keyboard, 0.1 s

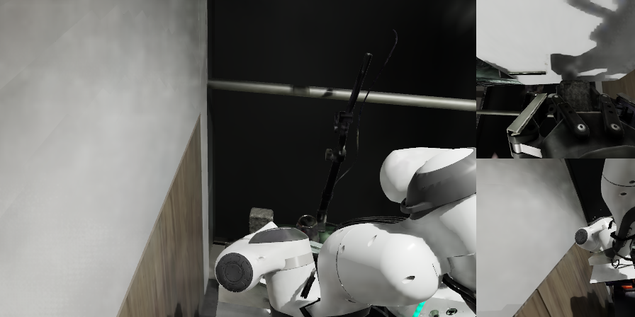R 54 895 865, 18 61 77, -98 2 21, 51. Camera 976, 0 59 81, 100 0 0

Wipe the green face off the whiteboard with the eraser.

> f2 x41
